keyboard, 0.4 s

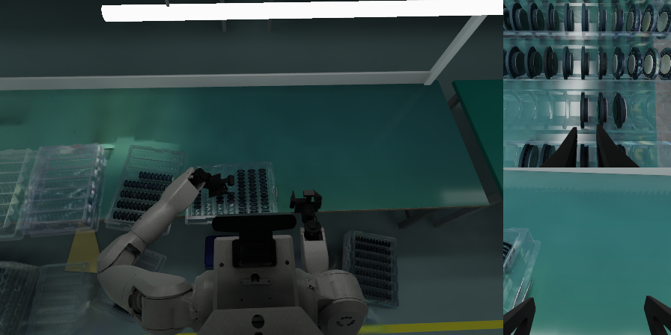R 254 1232 479, -3 37 93, 100 -3 4, 89. L -102 1285 506, 53 85 3, 6 0 -100, 16. Camera 1361, 1 90 44, 100 -2 0

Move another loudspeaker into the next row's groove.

L> d4 f17 w1 z2
